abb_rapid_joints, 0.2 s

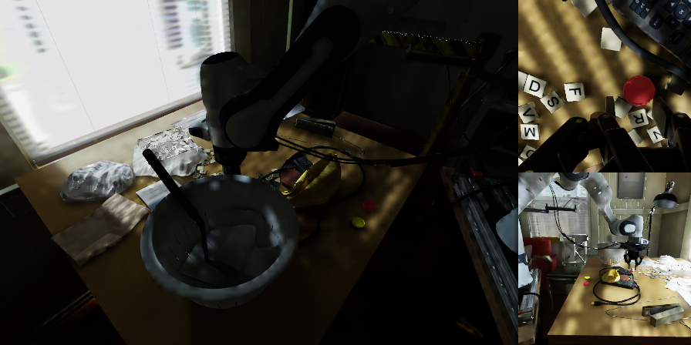R joints 6 46 -6 -95 6 140 -38, 670 4 25, -2 0 -100, -58 81 1, 40. Camera 474 476 520, 20 -74 -65, -96 -26 0
MoveAbsJ [5.7,45.7,-6.2,-95.5,5.5,140.3,-37.9], vmax, fine, tool0;
g_MoveTo 40.3;

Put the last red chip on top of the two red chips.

MoveAbsJ [6.4,42.2,-6.8,-100.6,5.8,142.4,-35.6], vmax, fine, tool0;
g_MoveTo 40.1;
